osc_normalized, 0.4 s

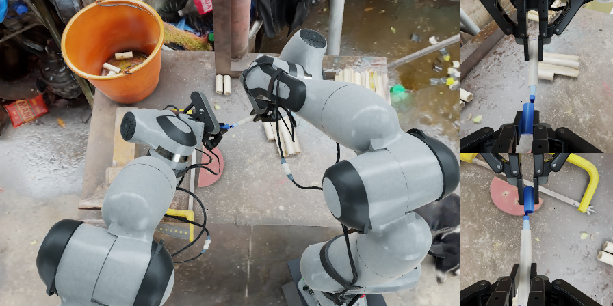R 494 -244 144, -4 36 -93, 100 10 0, 18. L 487 -135 138, 9 -67 -74, -99 -11 -2, 17. Camera 3 -8 1372, 31 -10 -95, -30 -95 0

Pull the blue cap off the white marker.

[0.038, -0.031, -0.005, 0.000, 0.000, 0.000, 0.99, -0.002, -0.002, -0.003, 0.000, 0.000, 0.000, 0.99]
